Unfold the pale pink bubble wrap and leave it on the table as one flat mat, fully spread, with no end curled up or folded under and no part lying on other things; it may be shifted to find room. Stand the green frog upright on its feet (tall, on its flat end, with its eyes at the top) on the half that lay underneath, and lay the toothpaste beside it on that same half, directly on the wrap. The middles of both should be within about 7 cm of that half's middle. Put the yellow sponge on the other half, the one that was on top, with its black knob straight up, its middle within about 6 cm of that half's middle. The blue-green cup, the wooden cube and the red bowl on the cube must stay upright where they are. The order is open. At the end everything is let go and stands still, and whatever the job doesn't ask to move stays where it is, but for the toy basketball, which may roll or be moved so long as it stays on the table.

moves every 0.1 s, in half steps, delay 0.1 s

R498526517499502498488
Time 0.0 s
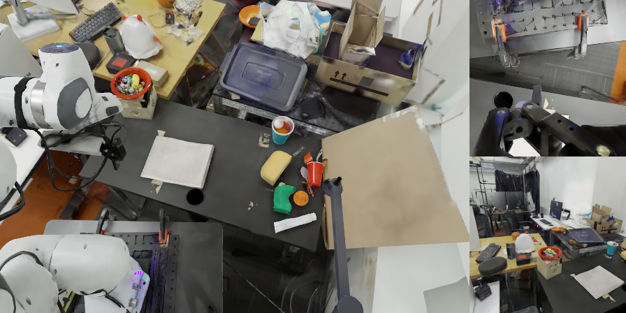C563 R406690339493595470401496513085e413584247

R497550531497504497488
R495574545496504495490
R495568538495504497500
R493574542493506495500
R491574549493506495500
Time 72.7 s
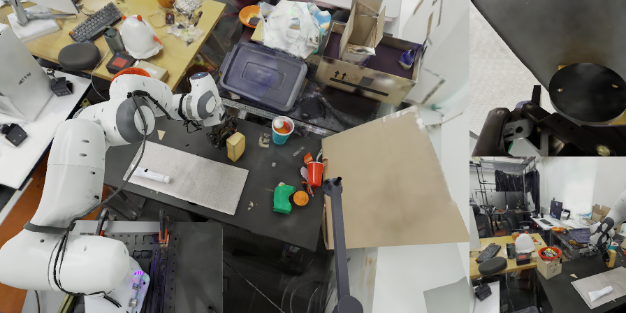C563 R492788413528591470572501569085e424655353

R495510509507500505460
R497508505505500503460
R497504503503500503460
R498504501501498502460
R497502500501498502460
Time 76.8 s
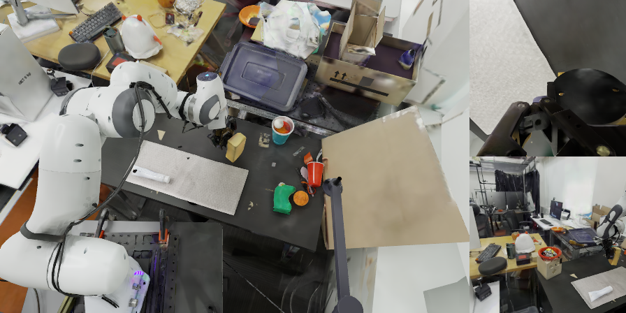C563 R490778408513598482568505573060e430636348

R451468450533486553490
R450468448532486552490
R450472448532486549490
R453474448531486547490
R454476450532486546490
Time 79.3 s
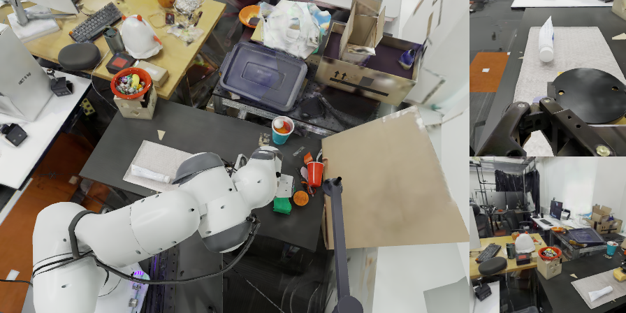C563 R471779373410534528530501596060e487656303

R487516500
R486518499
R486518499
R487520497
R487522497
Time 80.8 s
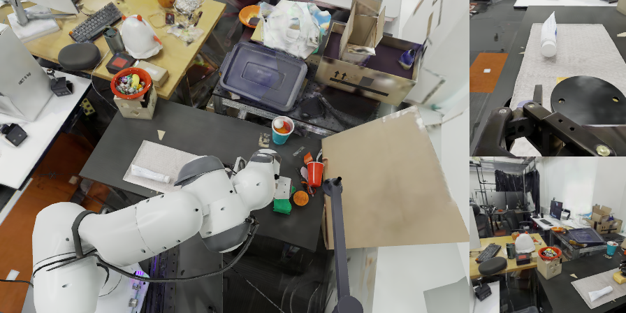C563 R469784372409532526528500596084e487662305

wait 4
R500498503
R500498503
R500498503
R500498503
hold
R500498503
hold
hold
hold
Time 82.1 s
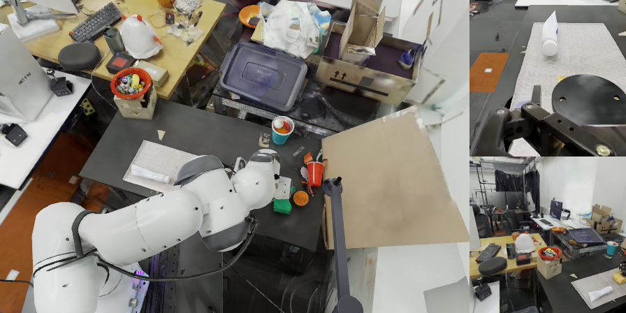C563 R469784372409533526528501596086e487662305

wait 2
R526490491
R554480484
R569474480
R584474470501490492500
R589478461500480484500
R574486461499476483500
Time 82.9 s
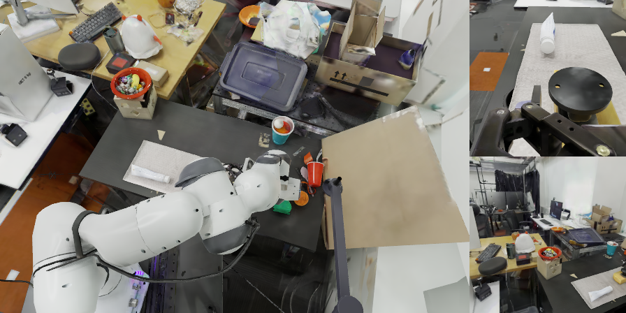C563 R478781370409533526527499596086e487662304

R565492460499468477500
R559500455500460472500
R556506452498452466500
R556504452498450463500
R559502452498448463500
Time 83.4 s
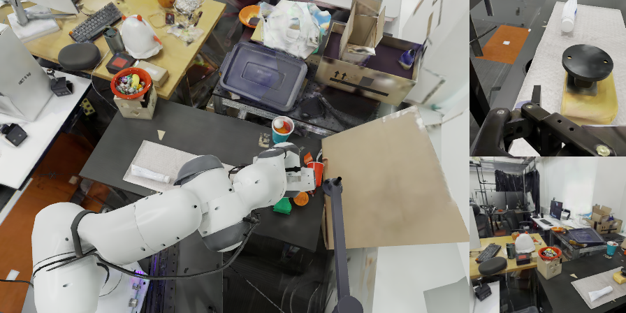C563 R490779364412545511509495599086e486661306

R560500451500448462500
R563502451500448462500
R566504454500450462500
R567506458502450462500
R566506464502448462500
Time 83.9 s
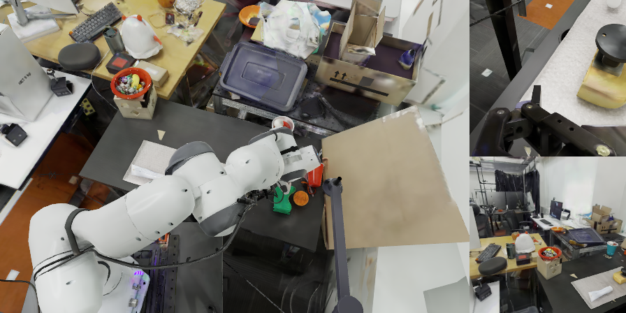C563 R500779357423562486479496598086e483655312

R564506468501448463500
R562504472502448465500
R562502478501446466500
R562502481502446467500
R562500488500444469500
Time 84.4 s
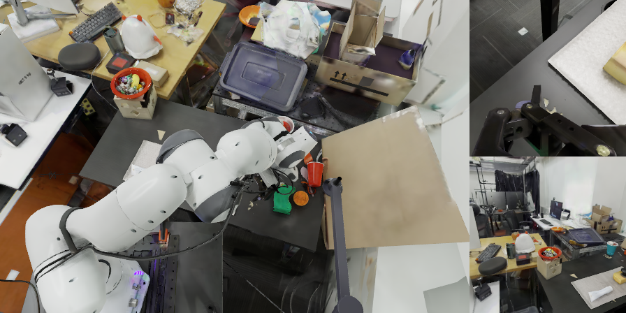C563 R511779355444576467451501587086e479650317

R562500493502444470500
R563498498502444470500
R562498503500444472500
R563498508501442473500
R563498513500442474500
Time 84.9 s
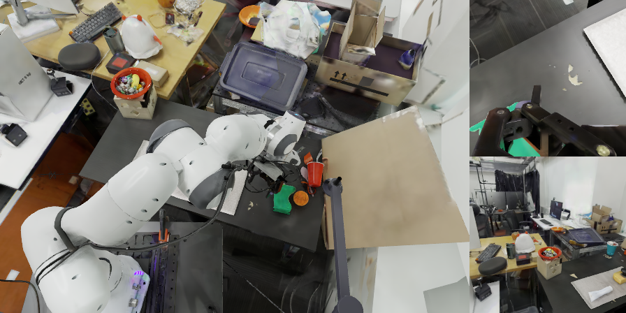C563 R522779356470583454427511568086e474647323

R564498518500442474500
R563496521500442474500
R559496522499444477500
R552496519500450482500
R541496516500456484500
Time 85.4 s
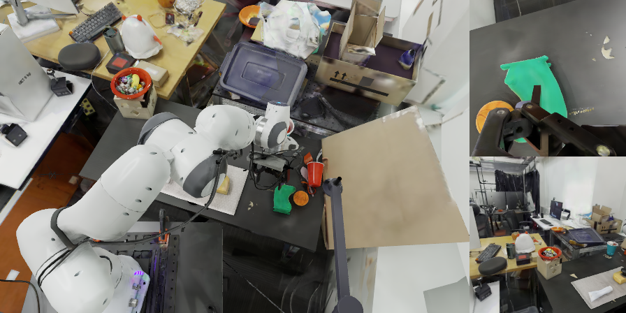C563 R533779360498585447412524542086e470647328

R530498509501468489500
R523498507501472492500
R521498506502474493500
R522498508502474493500
R519498508501474492500
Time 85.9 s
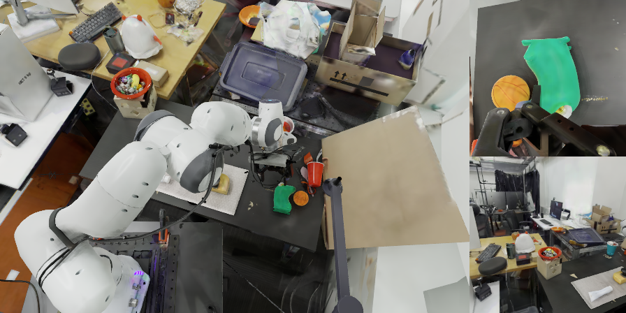C563 R538779363511584447409530528086e468646330

R518496509501474492500
R516498510501474492500
R510498510502480493500
R505498506502484496500
R501498502503488497500
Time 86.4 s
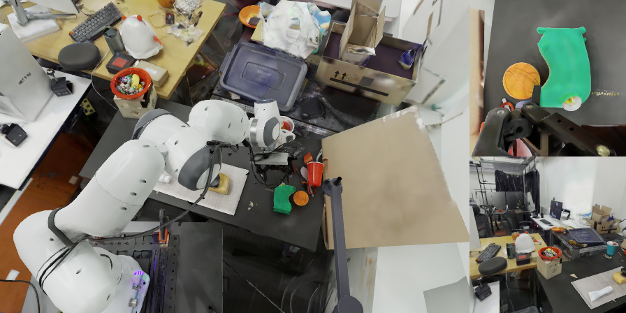C563 R542779364520583448408534519086e467646331

R500498500503490500500
R498498501503490500500
R498498501503490500500
R497500503503492500500
R496500501
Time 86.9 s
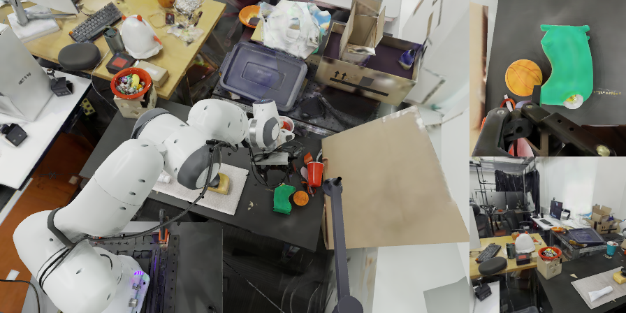C563 R542779364522583449407534516086e466645331

hold
hold
hold
hold
hold
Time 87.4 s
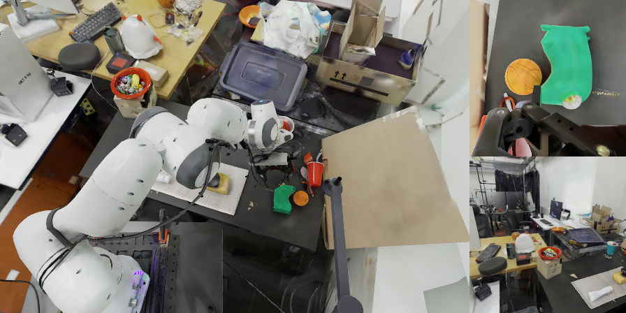C563 R542778364523584450407534514086e466644331

hold
hold
hold
hold
hold
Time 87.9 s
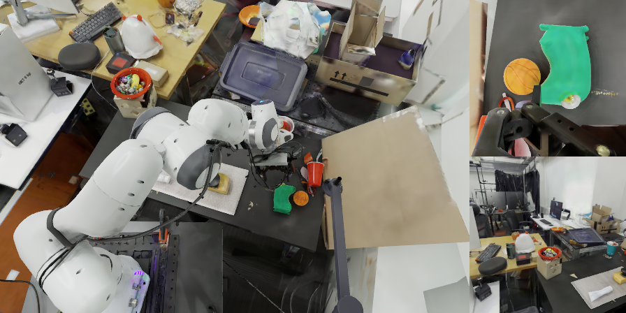C563 R541779364522584450407534515086e467644330

R509524485
R516548469
R523572455
R527592447
R522574461
R523562471
R524550483
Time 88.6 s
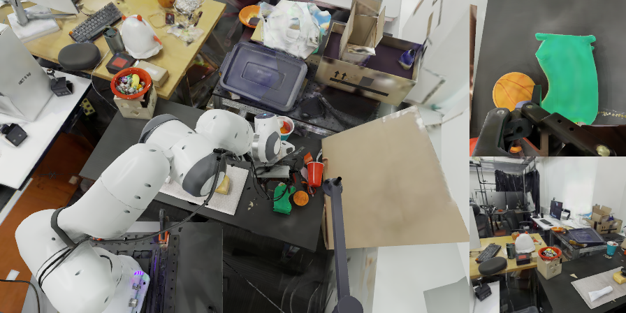C563 R543789356521584451407532515086e470649329

R524540488
R524538491
R522534492
R521530494
R520522496
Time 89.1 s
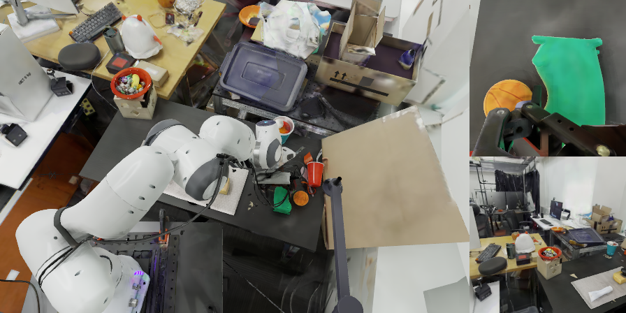C563 R544794353521584451407532515086e471653328

R517518499
R517514502
R517512502
R517512502499498496460
R516512500499498496460
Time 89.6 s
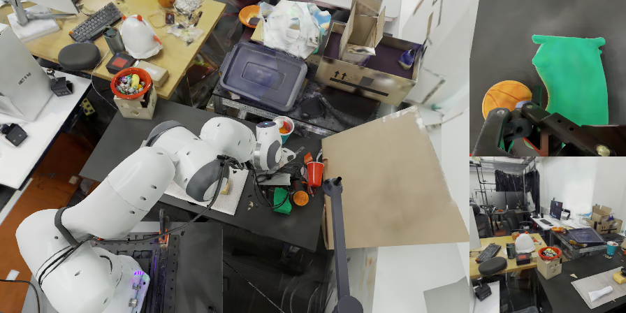C563 R545795353521584451407532516085e471654328

R513512500499498496460
R508508501497498497460
R501506502499498498460
R496506501499500498460
R497504500500500500460
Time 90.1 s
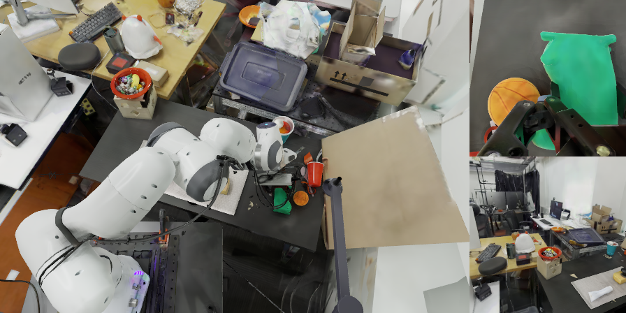C563 R547796353523584451407534514053e471656328

R497504500500502500460
R497504500501502502460
R497504500
R497504500
R497504500
R497504500
R488478502
R483454504
R475430507
R468406508
R468412505
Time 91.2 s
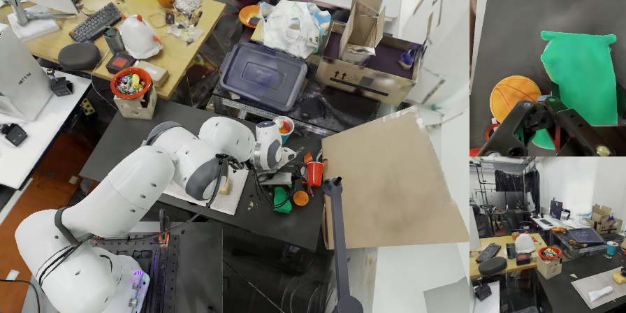C563 R547795354524584451407535513053e470655329

R467426498
R470444491
R473460486
R473466486
R477468488
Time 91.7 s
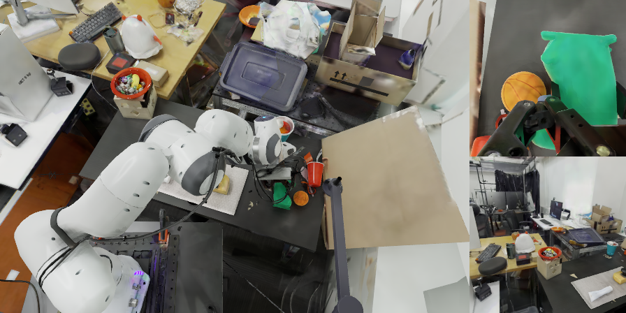C563 R546788355525584451407535513052e469649329

R480468491
R482472494
R485482494
R489492493
R495502494
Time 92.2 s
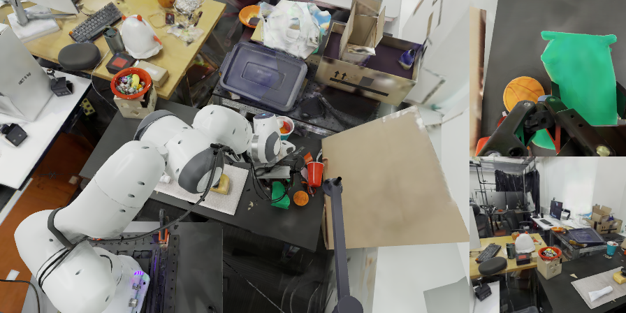C563 R544784355523584451407534514052e468644329

R499506496
R502506499
R504506502
R505504503
R505504503
R505504503
R505504503
R505504503
R505504503
R484496521505504493490
R459488539513510487490
